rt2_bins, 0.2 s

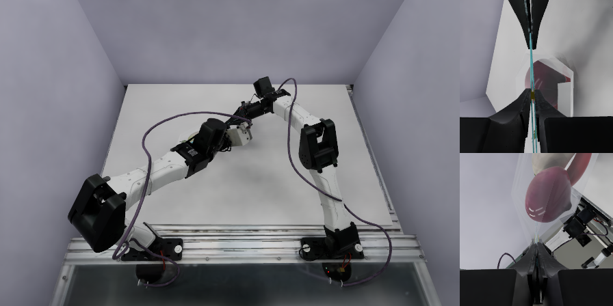R 428 52 148, -18 92 -34, -58 -38 -72, 2. L 367 94 174, 81 -27 -52, -58 -37 -73, 6. Camera -117 43 856, 50 0 -86, -1 -100 0

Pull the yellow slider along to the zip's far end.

0 128 128 128 128 128 128 255 123 136 128 128 128 128 255
